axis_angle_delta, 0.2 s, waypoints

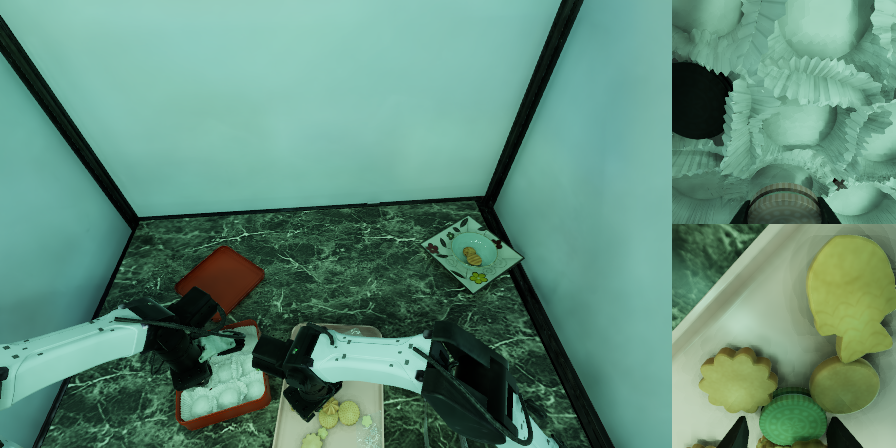R 165 -7 28, 0 2 -100, 65 -76 -1, 48. L 227 243 40, -2 -1 -100, -90 -44 2, 38. Camera -50 -66 813, 67 -1 -74, -5 -100 -3

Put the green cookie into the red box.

right position: -0.5 -0.8 -1.3; rotation: -0.89 0.46 0.01 1.6; gripper: 4.7
left position: -0.4 0.5 -0.7; rotation: 1.00 -0.01 -0.03 1.1; gripper: 0.0
